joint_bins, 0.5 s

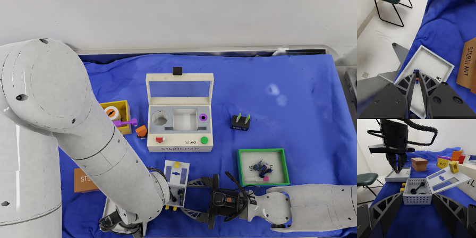R joints -34 -33 -41 -108 32 -33 -8, 189 -2 22, 16 95 -27, 99 -17 0, 60. L joints -24 -90 65 -133 37 -23 -31, 129 174 26, -16 30 -94, 89 46 0, 15. Camera 115 21 825, 37 0 -93, -1 -100 0

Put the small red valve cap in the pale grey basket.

128 128 128 128 128 128 128 54 97 137 115 113 116 112 134 0
